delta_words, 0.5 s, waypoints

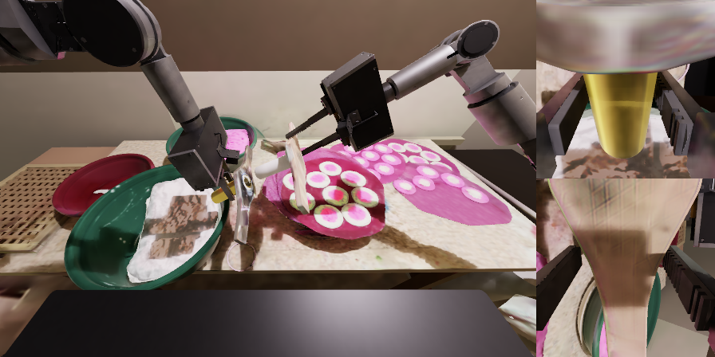R 65 221 328, -82 57 -4, -58 -82 6, 49. L -90 320 278, 23 97 0, 5 -1 -100, 34. Base. Head 0 45. Camera 537, 0 71 70, 100 0 0

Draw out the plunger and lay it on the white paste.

R close 40 L left 21 up 8 away 14 tipaway 2 cw 3 close 34 B500500500
